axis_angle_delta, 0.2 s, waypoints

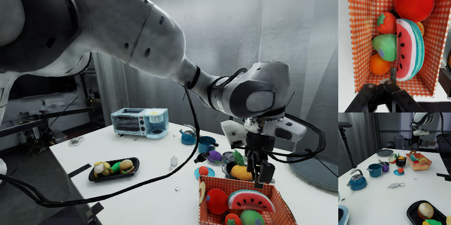R 579 -349 172, 0 1 -100, 86 51 0, 64. Camera 144 -400 515, 71 65 -29, 66 -75 -7

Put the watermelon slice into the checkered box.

position: -0.1 0.2 -0.2; rotation: -0.60 0.70 0.39 0.2; gripper: 6.3
